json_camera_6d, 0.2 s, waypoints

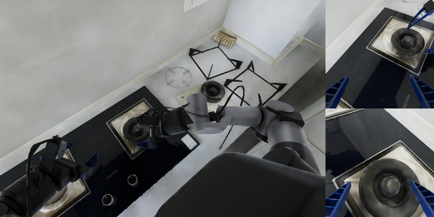R -99 98 724, -77 26 58, -3 -93 37, 97. L -273 144 581, 26 -34 91, 95 28 -16, 97. Camera 741, 0 -50 -87
{"right": {"position": [-0.099, 0.098, 0.724], "rotation": [-0.637, -0.269, -0.723, -0.034, -0.927, 0.375], "gripper": 0.097}, "left": {"position": [-0.273, 0.144, 0.581], "rotation": [0.197, -0.899, -0.392, 0.946, 0.279, -0.164], "gripper": 0.097}}

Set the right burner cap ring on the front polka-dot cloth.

{"right": {"position": [-0.102, 0.104, 0.735], "rotation": [-0.638, -0.272, -0.720, -0.031, -0.925, 0.378], "gripper": 0.098}, "left": {"position": [-0.273, 0.144, 0.581], "rotation": [0.197, -0.899, -0.392, 0.946, 0.279, -0.165], "gripper": 0.098}}
